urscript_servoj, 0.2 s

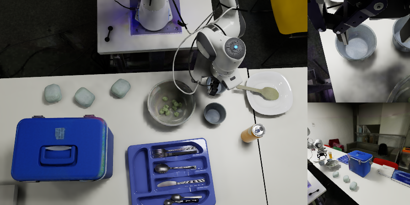R joints 13 5 21 -146 -4 149 -39, 375 250 125, -3 -2 -100, 97 -25 -2, 87. Camera 789 0 1248, -28 0 -96, 1 100 -1
servoj([0.2200, 0.0882, 0.3586, -2.5397, -0.0638, 2.6040, -0.6802])
rq_move(1)

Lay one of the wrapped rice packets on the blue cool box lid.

servoj([0.1788, 0.0362, 0.3306, -2.6154, -0.0362, 2.6660, -0.7543])
